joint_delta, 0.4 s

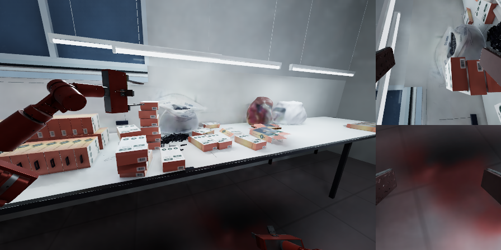R joints 113 -77 -86 -77 17 54 -8, 610 -399 -334, 73 1 -68, 1 -100 -1, 94. L joints -19 71 -30 -65 -59 48 65, 744 232 384, 89 -46 -4, -3 3 -100, 93. Torso joints 320. Base. Camera 91 1 383, 97 0 -23, 0 -100 1

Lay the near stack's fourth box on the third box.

L651315551359488344508501 B500500498
